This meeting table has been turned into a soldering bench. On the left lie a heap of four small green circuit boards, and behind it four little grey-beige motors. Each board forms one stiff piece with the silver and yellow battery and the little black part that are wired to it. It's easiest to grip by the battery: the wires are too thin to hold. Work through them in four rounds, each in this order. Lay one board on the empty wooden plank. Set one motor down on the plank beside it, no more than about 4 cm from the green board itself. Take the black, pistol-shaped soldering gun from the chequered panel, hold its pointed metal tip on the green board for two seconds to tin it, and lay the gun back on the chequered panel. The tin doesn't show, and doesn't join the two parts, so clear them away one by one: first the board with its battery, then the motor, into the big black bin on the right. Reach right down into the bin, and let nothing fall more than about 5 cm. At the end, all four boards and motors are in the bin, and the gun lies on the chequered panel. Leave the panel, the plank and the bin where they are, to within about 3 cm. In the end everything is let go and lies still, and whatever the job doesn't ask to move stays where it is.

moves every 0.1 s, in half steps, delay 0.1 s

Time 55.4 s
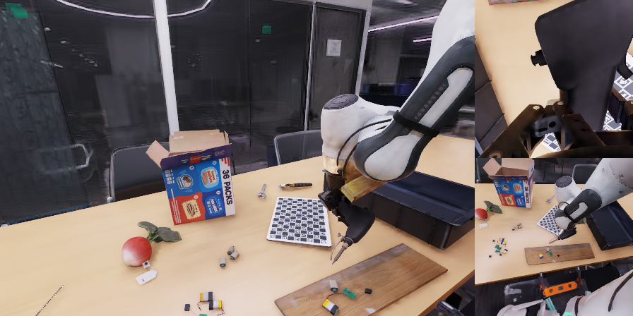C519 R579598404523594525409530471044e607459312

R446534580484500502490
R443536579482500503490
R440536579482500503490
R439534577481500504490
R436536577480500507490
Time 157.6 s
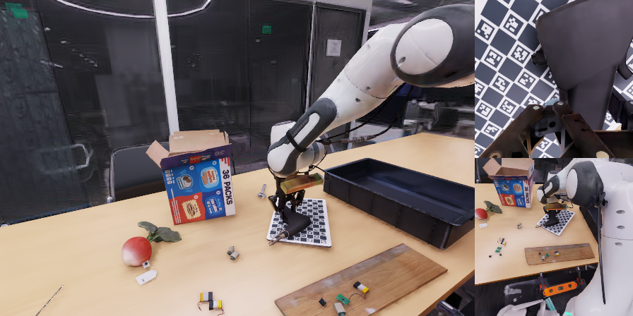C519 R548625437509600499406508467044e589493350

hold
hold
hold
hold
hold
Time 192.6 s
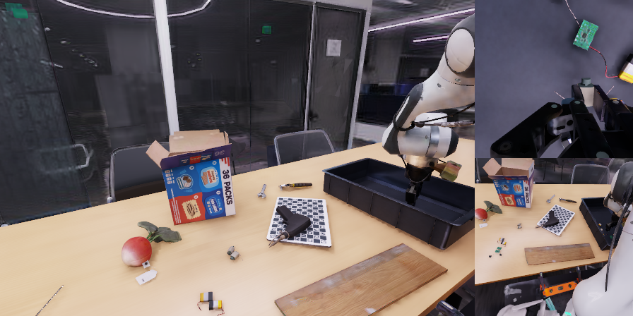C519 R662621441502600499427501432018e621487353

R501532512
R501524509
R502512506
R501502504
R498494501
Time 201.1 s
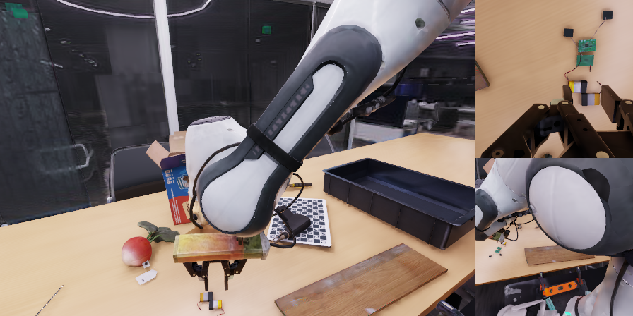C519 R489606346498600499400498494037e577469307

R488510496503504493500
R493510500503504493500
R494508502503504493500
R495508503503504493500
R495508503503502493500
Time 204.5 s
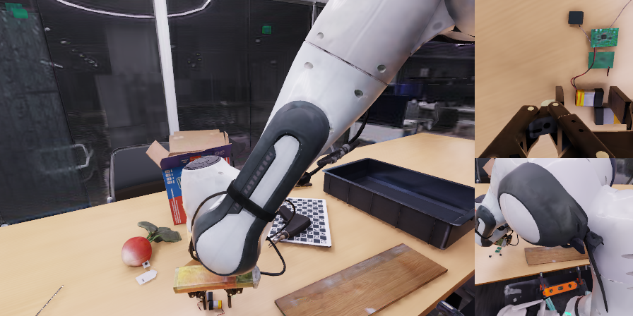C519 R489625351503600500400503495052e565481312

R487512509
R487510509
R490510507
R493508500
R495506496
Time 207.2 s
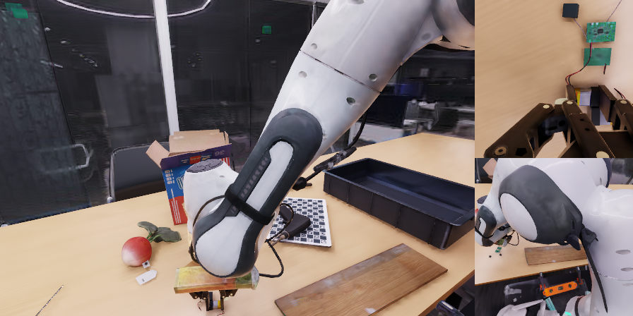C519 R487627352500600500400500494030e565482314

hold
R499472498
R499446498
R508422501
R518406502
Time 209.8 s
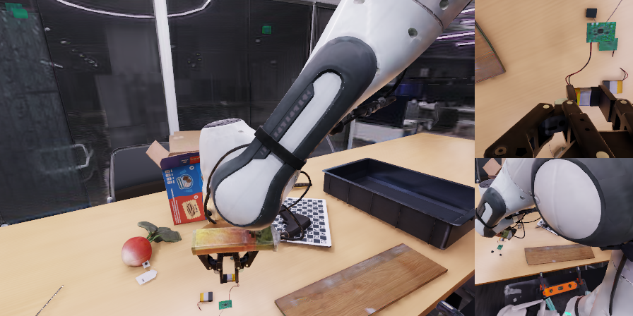C519 R496608353500600499400500494030e578469310

R579504505500528500490
R596500504500534500490
R602496502500536500490
R603494501501538502490
R602492499500538503490
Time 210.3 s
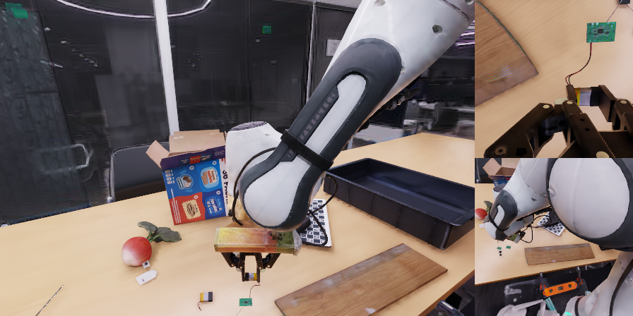C519 R510610355501600500401501510030e583466309

R602494499500538503490
R603494501500538503490
R602494502500538503490
R600492503500540503490
R597492503500540503490
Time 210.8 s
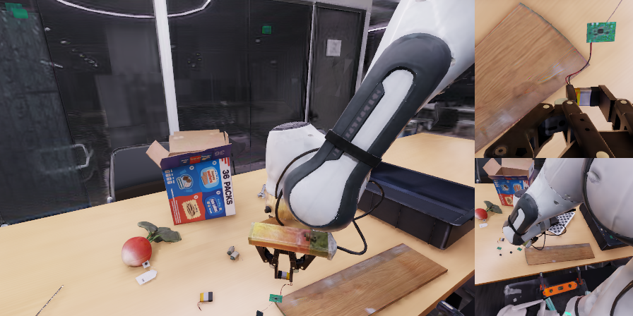C519 R529611356500600500405501531030e592462307

R597492503500538503490
R597492505500536503490
R597492505500534503490
R596492508500532503490
R596494508501530502490
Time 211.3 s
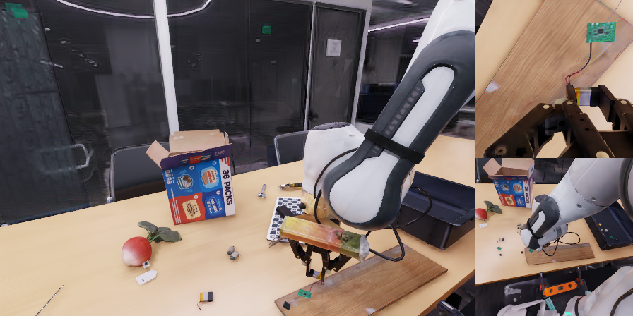C519 R548612358500600499414501551030e600459305

R595496509501530502490
R595500509501532502490
R593504510501534502490
R566500510503526500490
R557506511503528500490
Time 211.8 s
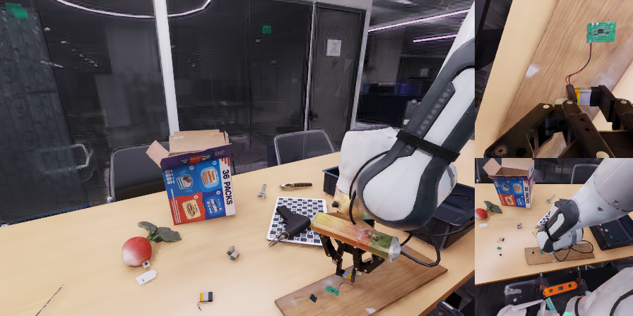C519 R567614358499600498426501567030e607457305

R547512511503530500490
R545514512501530502490
R532522511501524502490
R519528513500516500490
R509532513502508499490
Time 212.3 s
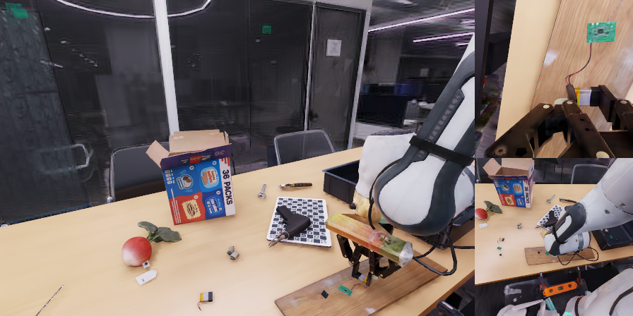C519 R575617358498600498437500578030e608457306

R503532515
R499530513
R496528512
R496526515
R497524517
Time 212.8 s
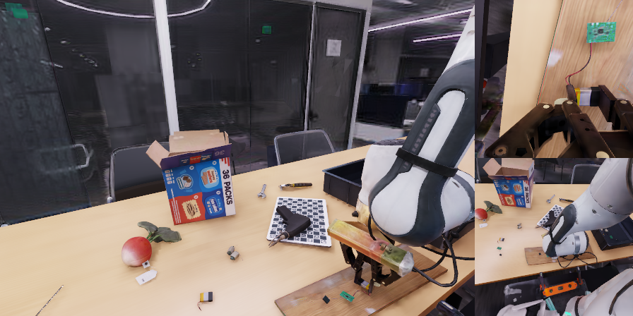C519 R576621358498600499438500579030e604459309

R495518518
R494514519
R491508521
R489506520
R489504520
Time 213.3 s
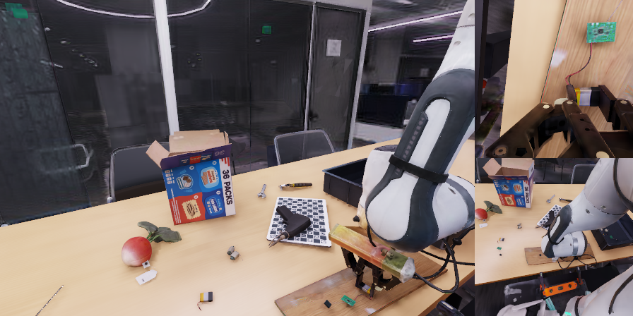C519 R577624358499600499438500579030e601460311

R489504520
R492504516
R495504511
R498504504
hold
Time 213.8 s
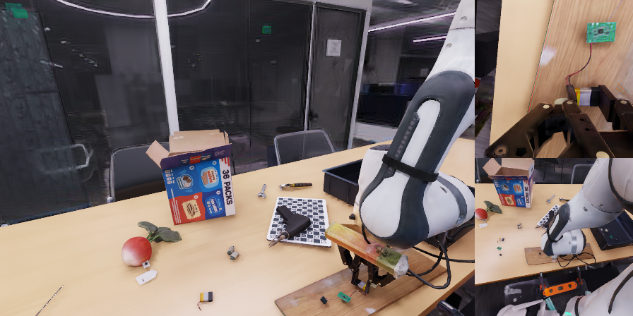C519 R576624360498600500438499578030e600461312

hold
R499498496
R499498496
R500498497
R500496497
R500496497
R500496497
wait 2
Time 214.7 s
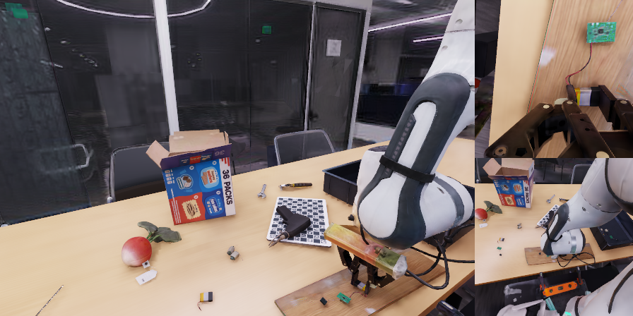C519 R576625360499600499438500578030e600461313

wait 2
R500496500500500500520
R500496500500500500520
R502498499500500500520
R502498499500500500514
R502474499500498500505
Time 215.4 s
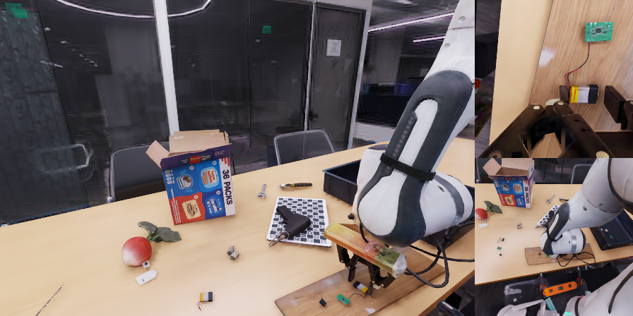C519 R575624360498600499438500579047e601460312

R500448500
R479430508502494499500
R455420512503490498500
R431432520503484498500
R416446527505482497500
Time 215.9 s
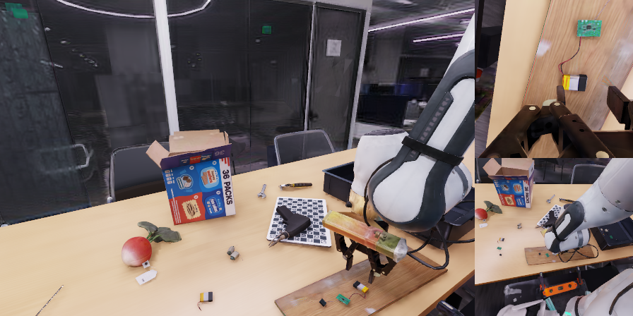C519 R573615362500600499433501575050e607457307

R410468536504480495500
R406484540504482492500
R402498542503482490500
R399508544503482490500
R399518547503482490500
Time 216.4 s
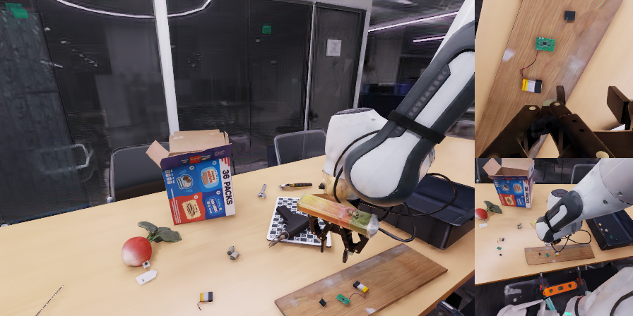C519 R558606368501600501425500566050e608457304

R399524547503480490500
R397526545502480489500
R395528545502478489500
R395528545502476489500
R393528546503474490500
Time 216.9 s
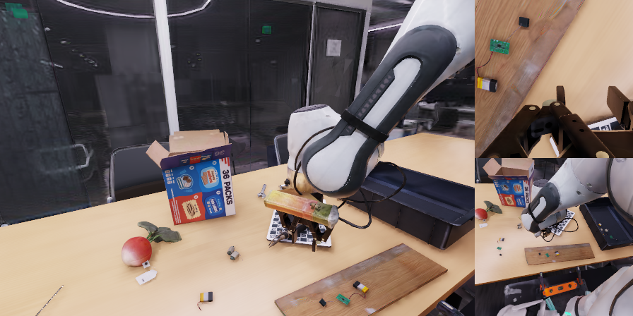C519 R542605376505600504418501557050e597461309

R393530543503474490500
R393532543503474490500
R392532542502474489500
R391534543502474489500
R390534541502474489500
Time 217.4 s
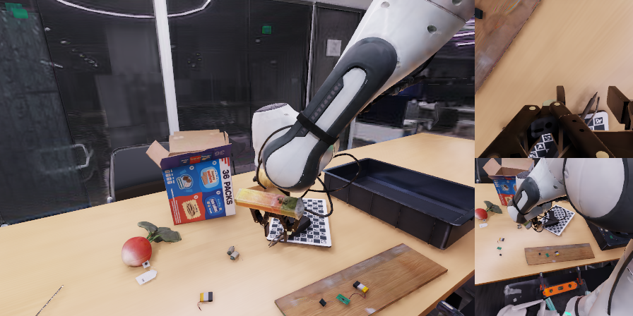C519 R526604384508599507411504545050e586466313

R390536541503474490500
R391538540503474490500
R398540535503476490500
R414542527501480492500
R423542520501482492500
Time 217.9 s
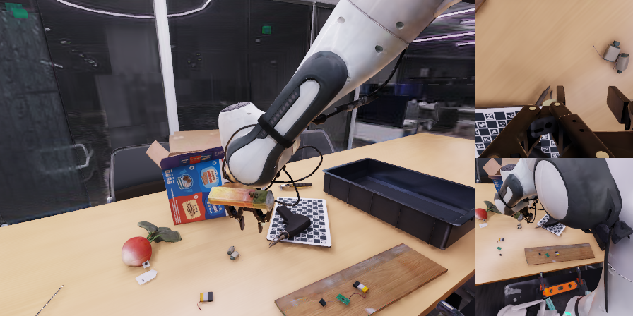C519 R510604392510599511406506532050e577473317

R433542516500484493500
R439540511501486494500
R444540508499488496500
R451540503499490496500
R456540499499490496500
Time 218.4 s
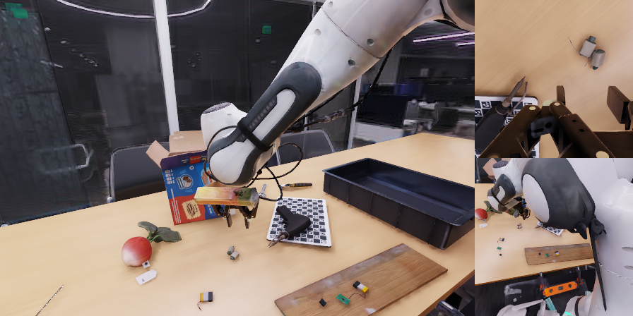C519 R501604396512598513404508526050e572479320

R465542495498492497500
R467542494498492497500
R467542494498492497500
R462540495498492497500
R465542493498492497500
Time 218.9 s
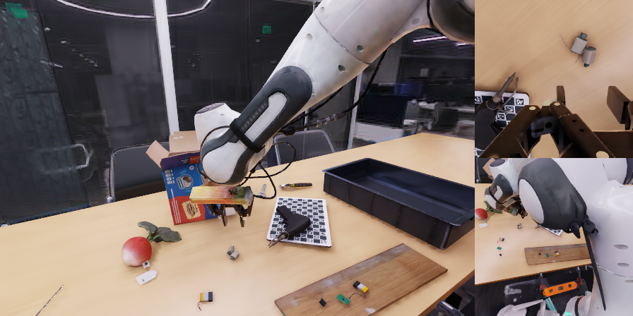C519 R499604398513598514403509523050e570481321

R469542490499494498500
R475542488499494498500
R479542488
R480542485
R480542485
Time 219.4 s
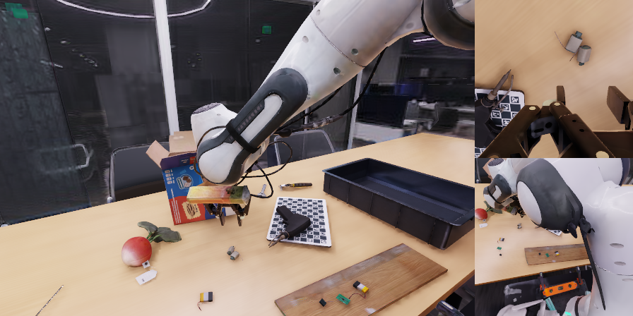C519 R497604398513598514403510522050e569482321

R482538488
R485528496
R490514502
R493502505
R496494505
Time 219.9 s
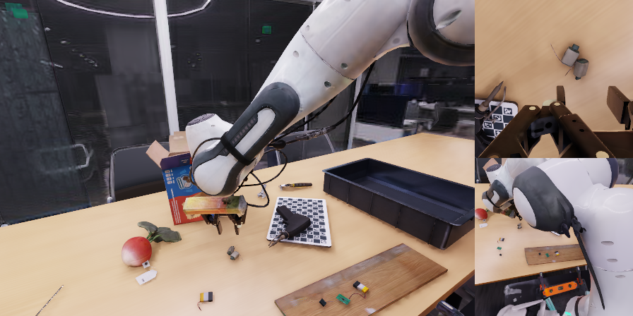C519 R495610396514598513403512520050e566485322

R500492503
R503494500
R504496499
R506496498
R506498498
R506498498
R505498497
R505498497
R504498495
R505498494
R504498495
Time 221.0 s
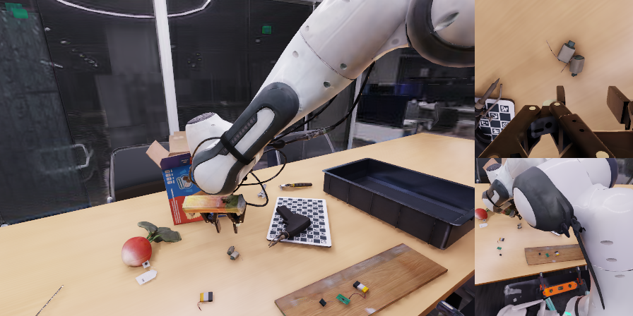C519 R494609397513598514403510520050e566486322

R504500495
hold
hold
hold
hold
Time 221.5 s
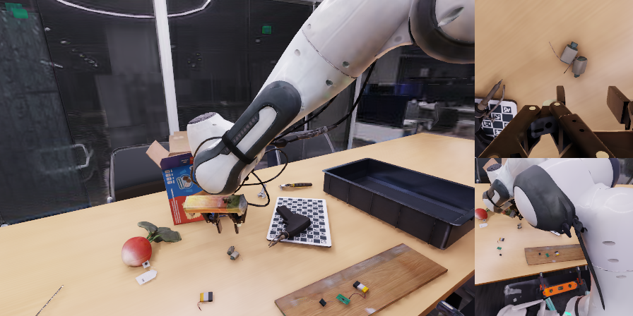C519 R495609397513598514403510520050e567485322

hold
R501524504499506498492
R503546508498510497492
R503550508498510497494
R502560510499508498500
R499560516
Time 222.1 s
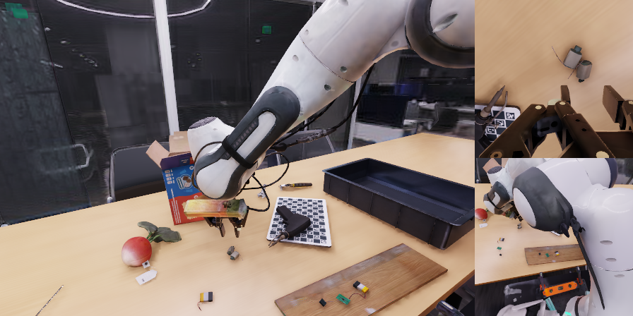C519 R496612396515598513403512523041e566486323

R497556520
R497552520
R497544520
R493532517
R493528517
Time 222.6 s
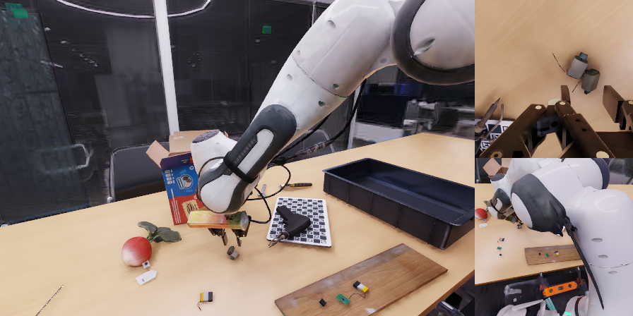C519 R498621397515598513404512525041e564490324

R492528516
R491530519
R493532517
R493532517
R491526519
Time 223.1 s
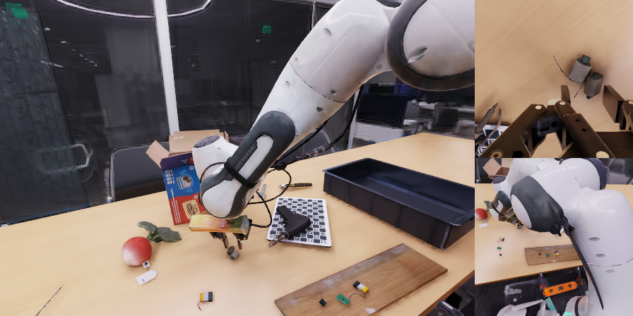C519 R498623397515598513404512525041e563491325

R490520517
R487516516
R487514516
R487514516
R487514516
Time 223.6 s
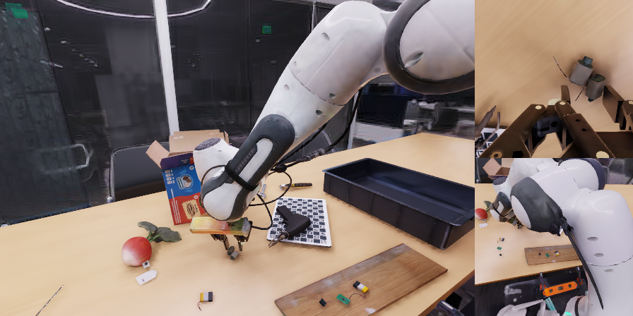C519 R498624397515598513404512525041e563492325

R490514514
R492510510
R496506505
hold
R500496497
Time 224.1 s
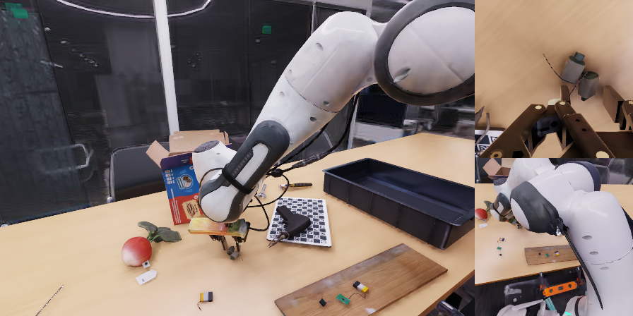C519 R496627399514598513404511526041e562495327

R505494497
R505494497
R507496495
R507496495
R505496497
R504494495
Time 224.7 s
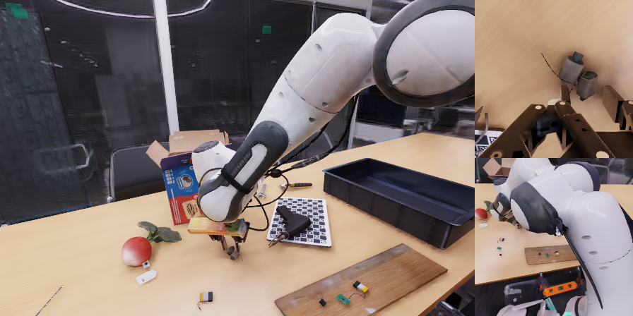C519 R496627399515598513404511526041e561495327

R502494496
R502494496
R502496496
R502496496
R502498496
R502500496
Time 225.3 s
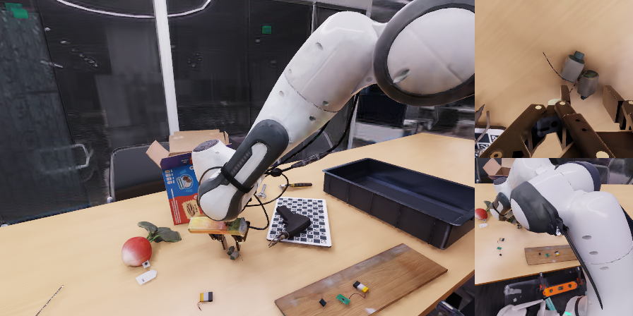C519 R497626399515598512404511525041e562495327

R502500496
R503500498
R503500498
hold
hold
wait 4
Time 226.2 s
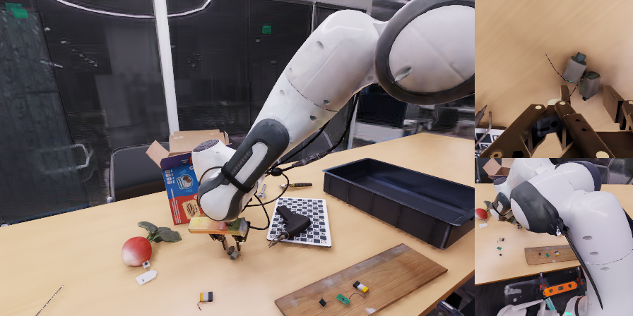C519 R497626399515598512404512525041e562494326

hold
R498502501500500500460
R498502501500500500460
R498502501500500500460
R498502501500500500470
R498502501500500500479
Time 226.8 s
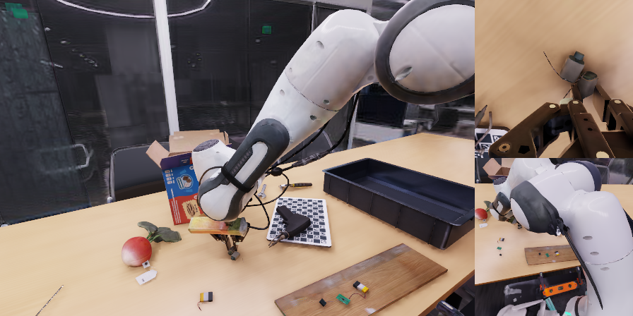C519 R497626399515598512404512525020e562494326

R498502501500500500480
R498502501500500500480
R498502501500500500480
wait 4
R500474500
R500446500
R510432490500490500490
R522424479500480500490
R540434467500464497490
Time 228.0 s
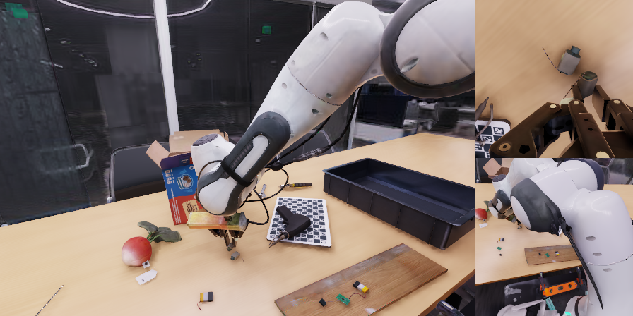C519 R496621399514598513403511523019e563492325

R553448458500452497490
R562460449502446499490
R565468442503442500490
R570472433501440502490
R576472427501440502490
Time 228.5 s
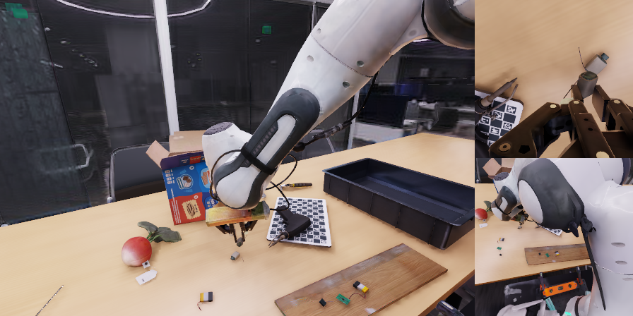C519 R504614393512598516401513496019e570481321

R580474422500442503490
R582474422501446504490
R581476424501444504490
R577478426501444504490
R574478428501442504490
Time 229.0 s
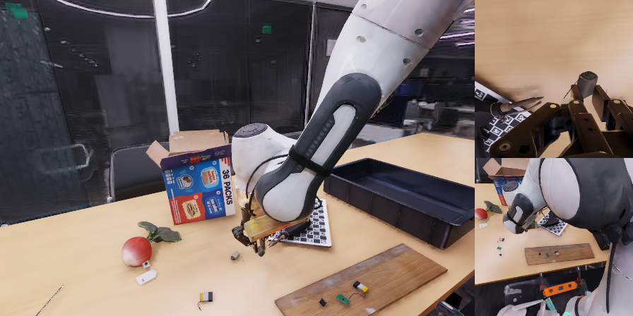C519 R518613380507598519409514460019e582470315

R571478431502440506490
R569478432502438506490
R569478432502438506490
R571478431502442506490
R571476431502446506490
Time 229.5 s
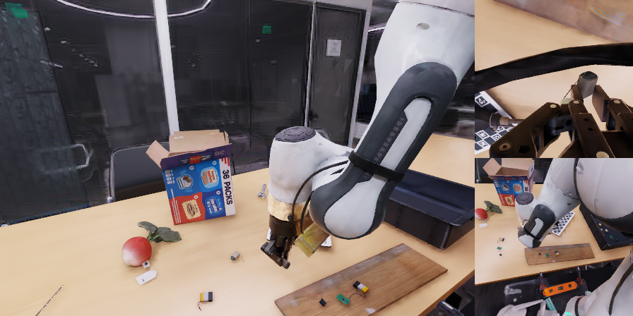C519 R530612369500598519427513433019e591464311

R573478429502446506490
R573480429502446506490
R569482432502444506490
R566486434502442506490
R557490443505440507490
